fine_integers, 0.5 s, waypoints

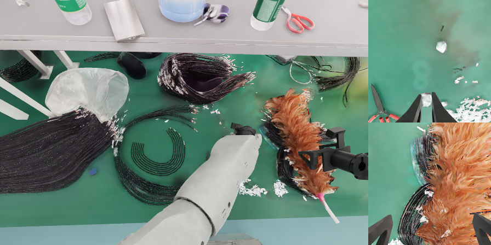R 589 -215 168, 52 11 -85, 21 -98 0, 89. L 625 67 50, 5 -1 -100, -27 -96 0, 11. Base. Camera 450 295 758, 41 -5 -91, -4 -100 4
58910,-21481,16777,-29471,-3095,-8397,8867,62454,6732,4955,31036,-4266,825,1146,0,0,0

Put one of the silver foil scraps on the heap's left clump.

59002,-21465,16861,-29445,-3024,-8431,8956,56348,3953,5955,31023,-4182,818,550,-39,-34,-11
